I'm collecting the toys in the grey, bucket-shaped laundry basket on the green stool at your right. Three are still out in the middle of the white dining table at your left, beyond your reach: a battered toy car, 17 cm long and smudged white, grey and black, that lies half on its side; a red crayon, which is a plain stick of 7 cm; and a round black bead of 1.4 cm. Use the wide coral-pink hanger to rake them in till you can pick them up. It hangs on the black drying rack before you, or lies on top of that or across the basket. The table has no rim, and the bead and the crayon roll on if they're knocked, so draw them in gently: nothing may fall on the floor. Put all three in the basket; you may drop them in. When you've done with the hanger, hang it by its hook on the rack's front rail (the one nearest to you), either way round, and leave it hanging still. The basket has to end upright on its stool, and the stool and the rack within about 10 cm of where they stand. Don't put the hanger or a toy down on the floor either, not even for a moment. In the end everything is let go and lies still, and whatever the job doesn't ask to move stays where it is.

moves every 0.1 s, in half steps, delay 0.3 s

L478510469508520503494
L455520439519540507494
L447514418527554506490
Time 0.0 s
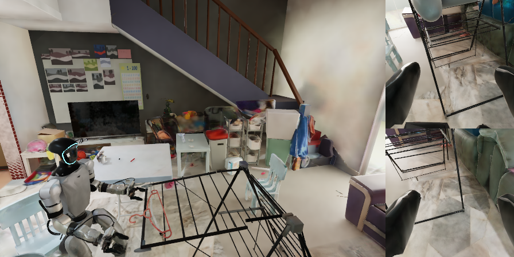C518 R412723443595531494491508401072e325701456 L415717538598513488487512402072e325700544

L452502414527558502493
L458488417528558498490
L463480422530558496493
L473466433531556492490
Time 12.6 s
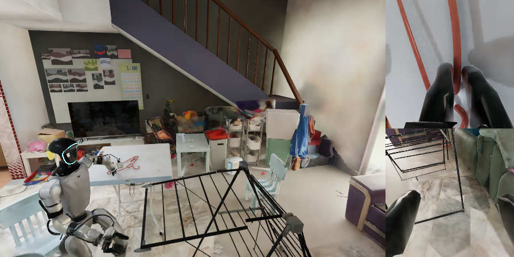C518 R412723443595531494491508401072e325701456 L328723626495573568548562438007e302667574

L486502429496512499493
L482502424496514499493
L482504424496516499493
L479506422496518499493
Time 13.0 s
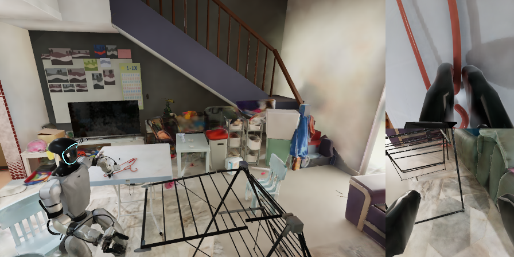C518 R412723443595531494491508401072e325701456 L325724616496573568545562436007e295667570

L478506424496518499493
L474504425496520499493
L472506427496520499493
L468506428496522499493
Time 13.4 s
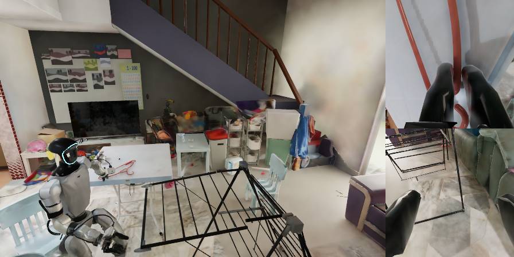C518 R412723443595531494491508401072e325701456 L320724606501574568541562433007e288664564

L468508428496522497493
L466508428496524497493
L464508426494526497493
L467508432494524499493
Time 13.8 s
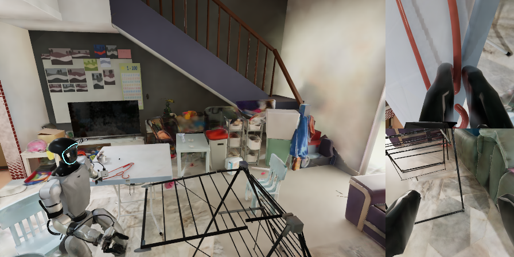C518 R412723443595531494491508401072e325701456 L312723594507573568533562429007e280657556

L465510436494520499493
L475510449494516499493
L476506459494512499493
L489490477492506499493
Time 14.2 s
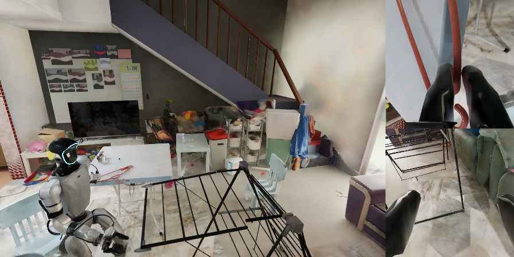C518 R412723443595531494491508401072e325701456 L305723584517573566523563426007e277650548

L495472491492500499493
L503460526492488499493
L506456556493478495493
L501466595491462495493
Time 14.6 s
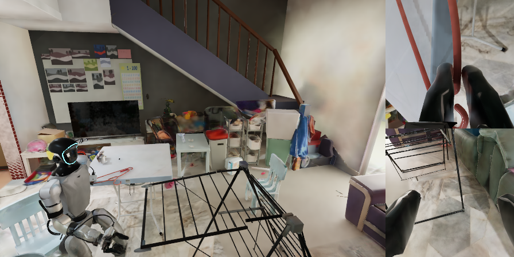C518 R412723443595531494491508401072e325701456 L302723581522573565518562424007e276647546

L494476620491452495493
L492482634489446493493
L487482639491442493493
L483480642491442493493
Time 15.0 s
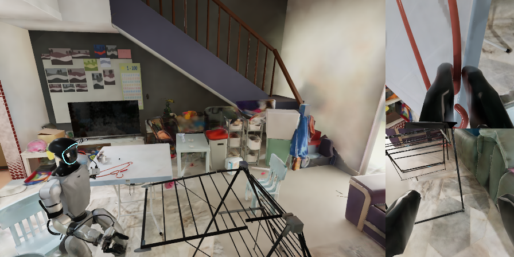C518 R412723443595531494491508401072e325701456 L303715593516574565527560425007e279641551

L481480642491442495493
L478484590494458497493
L477490539498474498493
L478500501498488498493
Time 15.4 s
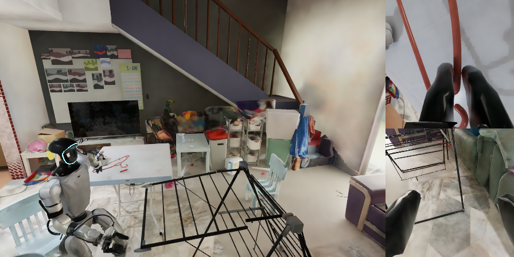C518 R412723443595531494491508401072e325701456 L305712618500577563549556432007e286645563

L492502497498494498493
L494502497
L496502497
L496502499
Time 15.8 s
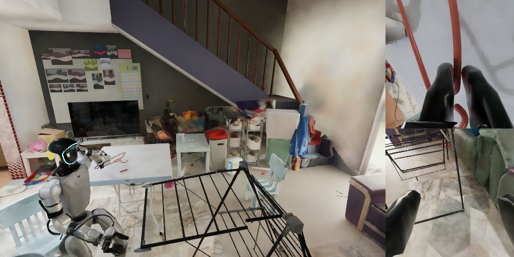C518 R412723443595531494491508401072e325701456 L303711627492578562557554439007e291646569

hold
hold
hold
hold
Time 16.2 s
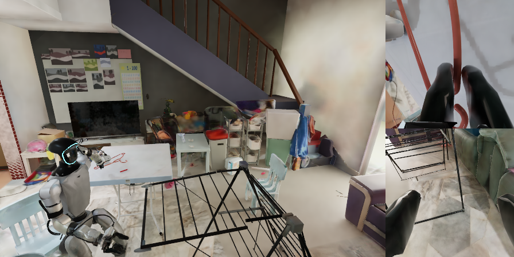C518 R412723443595531494491508401072e325701456 L302711627492578561559554439007e291647569

L498522498496496503493
L496544499494494503493
L494548497497494504493
L487538496499496506493
L492518483
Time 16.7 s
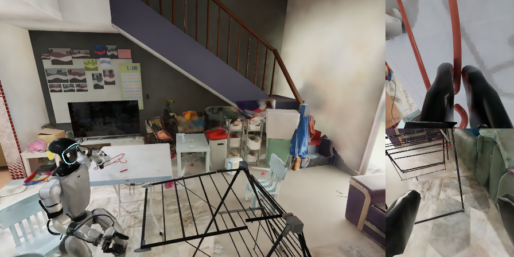C518 R412723443595531494491508401072e325701457 L303713626491579560560552439007e291648569

L494510469
L498504454498504502493
L501502449
L503502445498506498493
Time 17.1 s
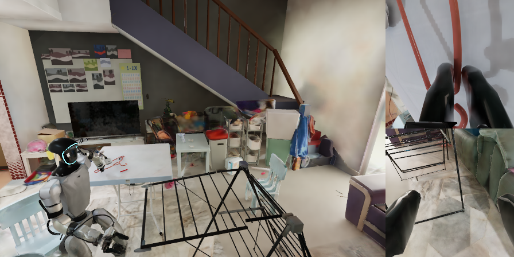C518 R412723443595531494491508401072e325701457 L302719625488580559561553441007e292652570

L504502441500508498493
L501502435500510498493
L500502427500512500493
L496502426500514500493
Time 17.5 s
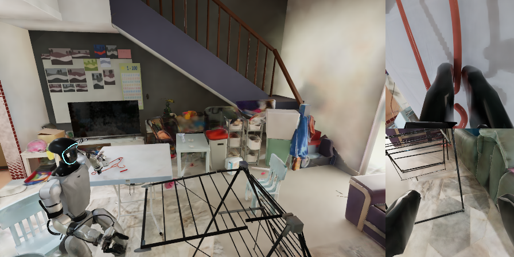C518 R412723443595531494491508401072e325701457 L300719616488580559560553440007e287650565

L496502424500514500493
L494502426500514500493
L494502426500516500493
L490502425498516500493
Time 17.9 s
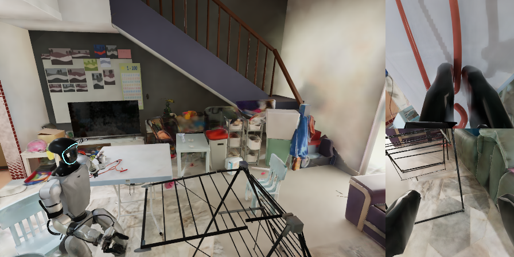C518 R412723443595531494491508401072e325701457 L298719606491580559558553438007e282648559

L488502425498516500493
L488502425498518500493
L488504423498518498493
L488504423498520498493
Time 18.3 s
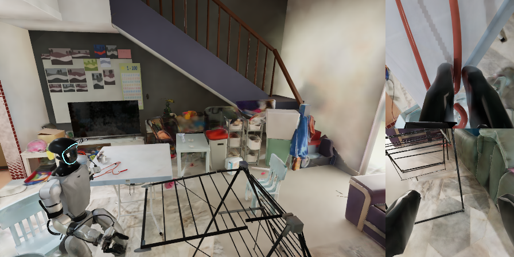C518 R412723443595531494491508401072e325701457 L295719592494580560553553434007e278645550

L487504421498520498493
L488504423498520498493
L484506425497518496493
L487506437496516497493
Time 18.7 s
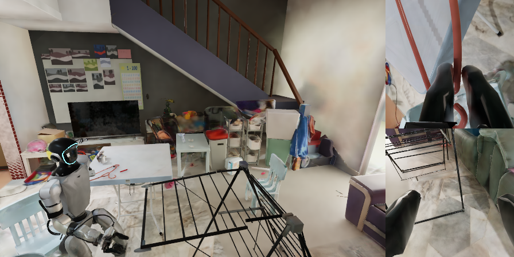C518 R412723443595531494491508401072e325701457 L291719581498580560548554431007e276642542

L491504449496514499493
L500496470496510499493
L502490486498504498493
L505466507
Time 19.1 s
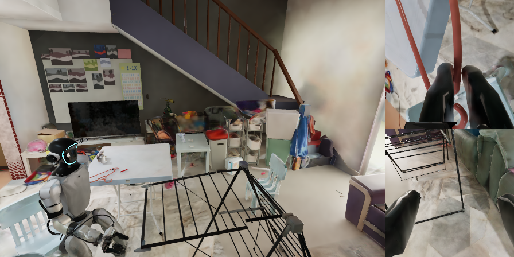C518 R412723443595531494491508401072e325701457 L287719570504579561541554427007e276639534

L505444522500500498493
L494442563510494499493
L483456597516490500493
L472462621521486503493
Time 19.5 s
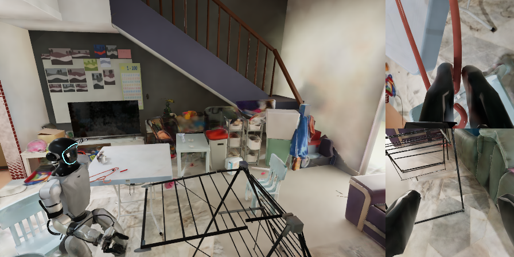C518 R412723443595531494491508401072e325701456 L285715569505580560537554425007e278635533

L463460628521482505493
L465456630519480506493
L465454632517478506493
L469454631511472505493
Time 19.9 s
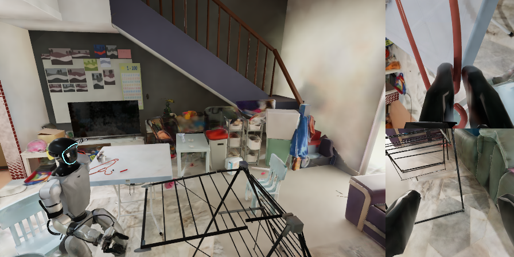C518 R412723443595531494491508401072e325701456 L283708586502574567539561431007e279631538

L470456633507468505493
L478458634500460502493
L484458633496452499493
L505454614489440493493
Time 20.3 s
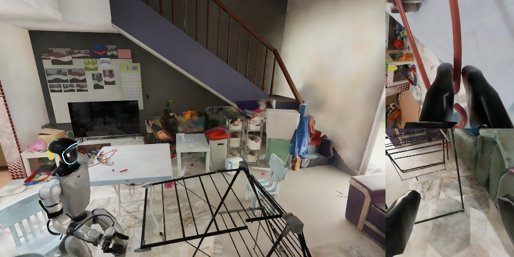C518 R412723443595531494491508401072e325701456 L278701609491569572544567441007e282633549

L519450596485430490493
L543448551484426484493
L553446517485422480493
L527466490488446485493
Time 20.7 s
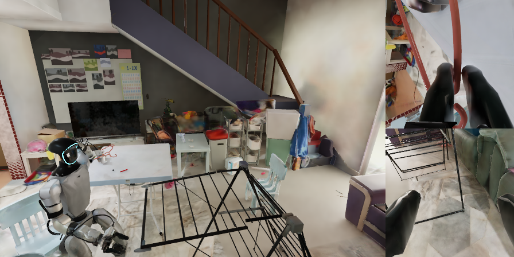C518 R412723443595531494491508401072e325701456 L281696632474573563557564449007e293636566

L496478488495468495493
L464490485499484504493
L479496495501494504493
L486498498
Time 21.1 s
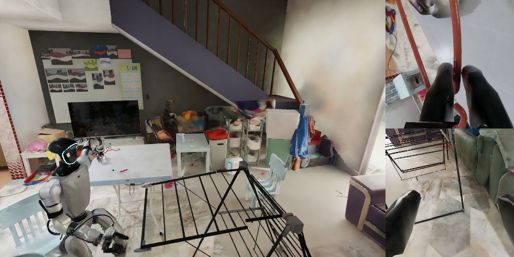C518 R412723443595531494491508401072e325701456 L294689639465581547577554465007e312640577

L488498498
L488496500
L492498499
L494498499
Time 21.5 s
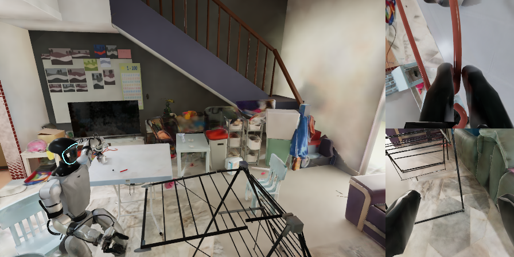C518 R412723443595531494491508401072e325701456 L290688637462581544579553469007e311640577

hold
hold
hold
L492528499498502498493
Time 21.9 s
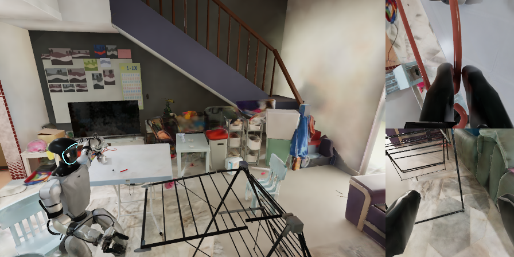C518 R412723443595531494491508401072e325701456 L289688636460581544578554470007e311640577

L482554498496502497493
L479566497
L478556499497502504493
L488542489499502506493
L497532478
L514520454500504500493
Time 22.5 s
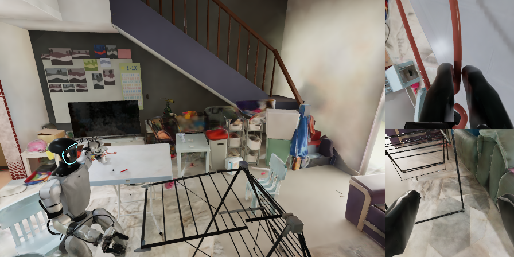C518 R412723443595531494491508401072e325701456 L287697636464583542580551469007e308644578

L534516441499506496493
L545512431499508494493
L551512431499510492493
L543508428497512492493e438502456
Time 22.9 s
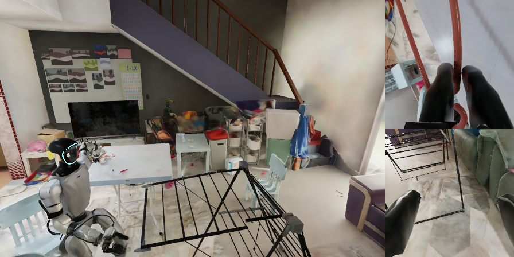C518 R412723443595531494491508401072e325701456 L284702632459581542577555469007e304645576

L535504431499514492493e439510452
L527500430499518494493
L521496431500522498493
L519496433500520498493
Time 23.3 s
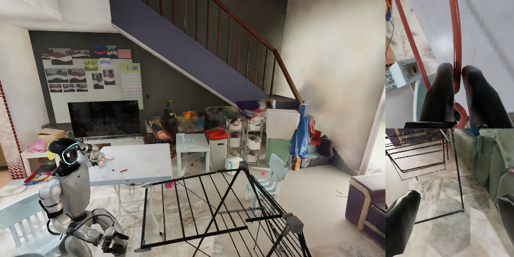C518 R412723443595531494491508401072e325701456 L287704618461582543577554467007e292641568

L518498437499520496493
L513498450499518496493e471508453
L509496462500518498493e476510457
L510490501500514500493
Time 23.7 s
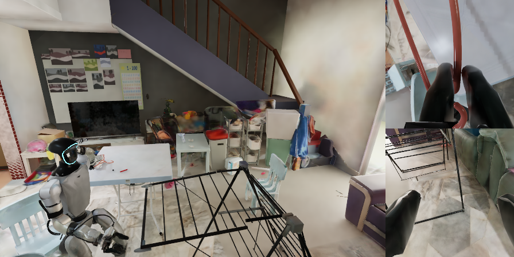C518 R412723443595531494491508401072e325701456 L287704605465582545575553460007e283642558

L513482535502510500493
L512450543502506500493
L507418535
L522406529507510491493
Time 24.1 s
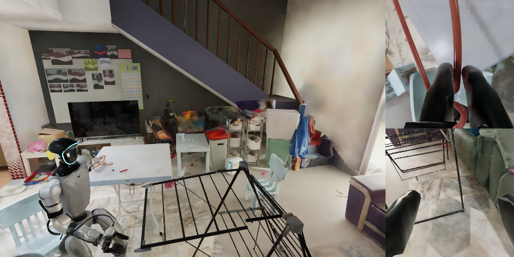C518 R412723443595531494491508401072e325701456 L287704599469583546573552456007e279643552

L540414531509518481493
L571442531514532466493
L587462529517544459493
L604490510510552454493
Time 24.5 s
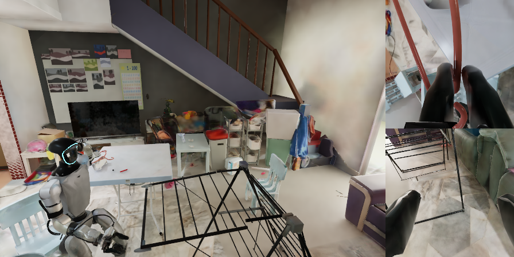C518 R412723443595531494491508401072e325701456 L287693604469582548571554454007e282635554

L612504495504558453493
L616518474494560456493
L611528459488558457493
L609536441483558462493
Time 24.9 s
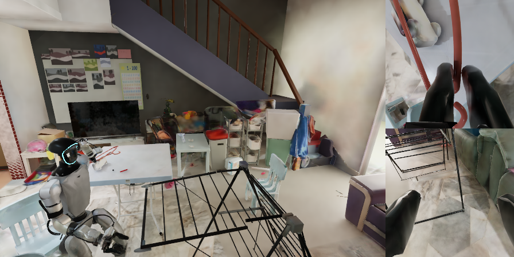C518 R412723443595531494491508401072e325701456 L298688607498584555572539443007e280635549

L608538431481558462493
L604540417477560465493
L598540406475560465493
L592544393473560467493
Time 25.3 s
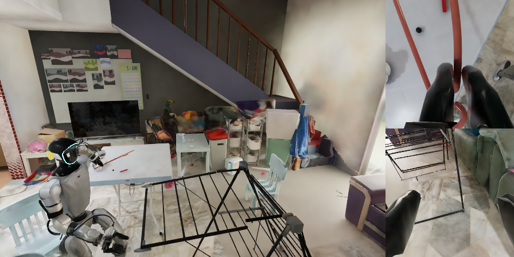C518 R412723443595531494491508401072e325701456 L319694599541582540555513418007e277643547

L589546381472558470493
L577552370466556474493
L568556364463552479493
L556562359460546485493
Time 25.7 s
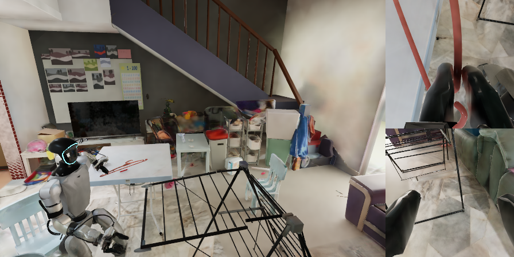C518 R412723443595531494491508401072e325701456 L334702583566575511527490404007e277652548

L549562356458540490493
L545560353459534493493e523572505
L544554351457530494493
L551542352459526493493
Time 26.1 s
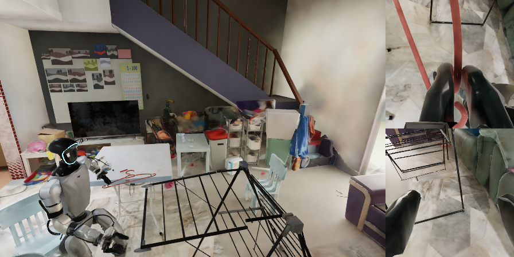C518 R412723443595531494491508401072e325701456 L345713562572565476498467406007e279663550

L557530353459524493493
L571510355462520491493
L579496356462516489493
L584478359464512489494
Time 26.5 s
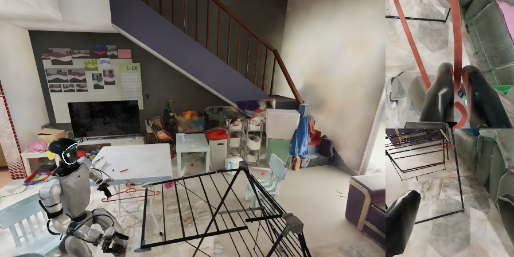C518 R412723443595531494491508401072e325701456 L352722541569555453484448416007e284674551

L582468362466510488493
L552470406479508491493
L520478451489508493493
L504482481495506495493
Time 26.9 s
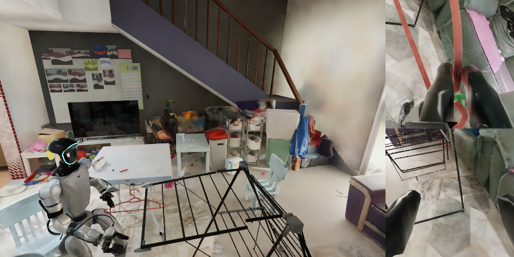C518 R412723443595531494491508401072e325701456 L368724515567538436475431432007e295690546

L506478487495504493494
L506476487495504493493
L508474487495504491493
L507478489497504492493
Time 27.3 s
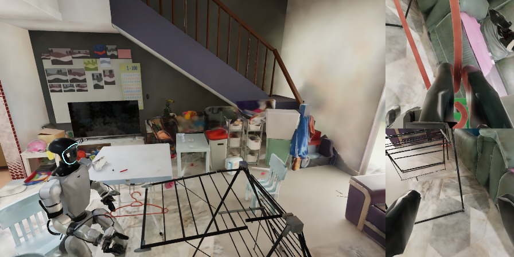C518 R412723443595531494491508401072e325701456 L371724508566535434474428436007e300694543

L505486493497502494494
L503490496
L502494498
L502496498
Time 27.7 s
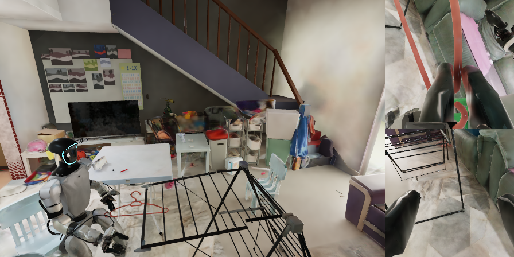C518 R412723443595531494491508401072e325701456 L371723507566534433472428437007e300694543

hold
hold
hold
hold
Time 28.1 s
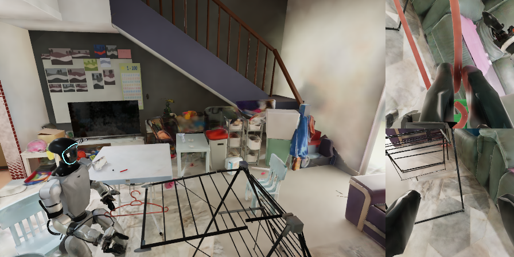C518 R412723443595531494491508401072e325701456 L372721506566532432471428437007e301694543

L524500501496502501493
L551502503494504501493
L559512504495500505493
L553522507497494506493
L543530506499490506493
L539532505501490504493
L529538506503490504493
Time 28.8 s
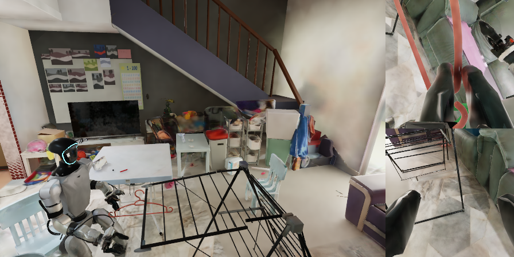C518 R412723443595531494491508401072e325701456 L379720505565528429467426441007e307697544

L519540506504494501493
L509540505
L504538503
L502526502504500499529
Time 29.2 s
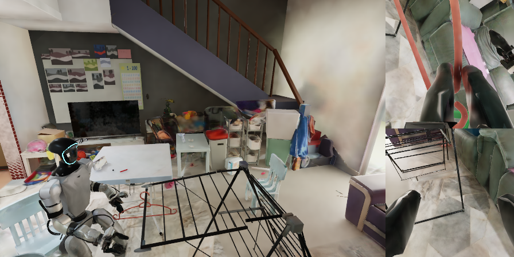C518 R412723443595531494491508401072e325701456 L386725505568528432473424441007e313699542

L502514502502500500529
L500506500502500502522
L500506500
L500506500
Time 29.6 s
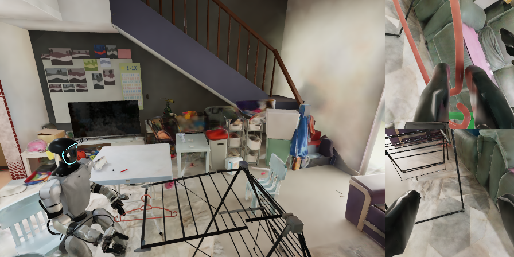C518 R412723443595531494491508401072e325701456 L387730506569529433473425440022e315700541

L500506500
L500504502
hold
hold
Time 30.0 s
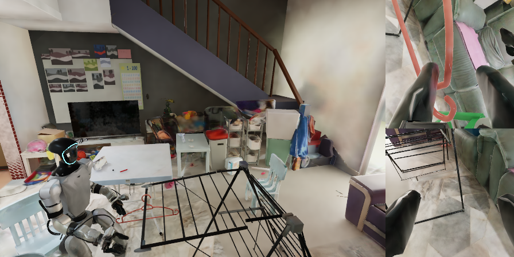C518 R412723443595531494491508401072e325701456 L387730506569529433473425440035e315700541

hold
hold
L489482526
L479466551
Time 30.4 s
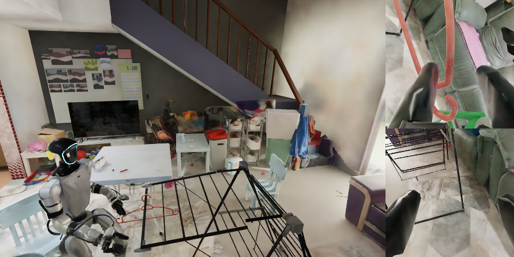C518 R412723443595531494491508401072e325701456 L387731506568530433474425440035e315700541

L473456584504492497500
L475454600505484495500
L473464627514468496508
L469470647522456495508
L463470660526448497509
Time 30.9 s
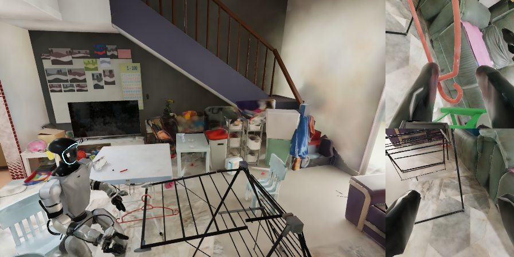C518 R412723443595531494491508401072e325701456 L384728514569532435475426437035e311698545

L458468665530446496505
L449460662530446498508
L441458661530444500505
L430454657528444500508
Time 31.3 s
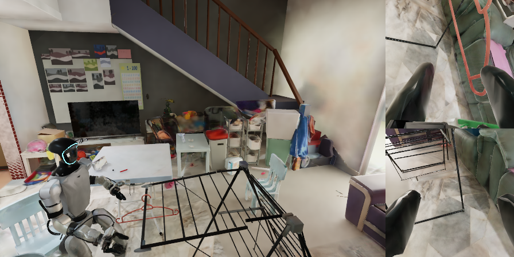C518 R412723443595531494491508401072e325701457 L377724540583539460493436424046e299692548

L422454656529444502505
L411454651529442504508
L403454648527440506506
L390458642525436507508
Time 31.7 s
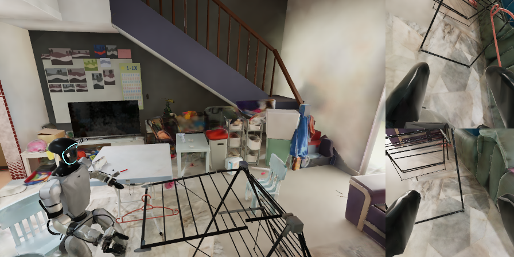C518 R412723443595531494491508401072e325701457 L366719566589545495521449417055e289685546

L382462639523436509505
L367472633519432509507
L360476628517430510505
L346482618513428510500
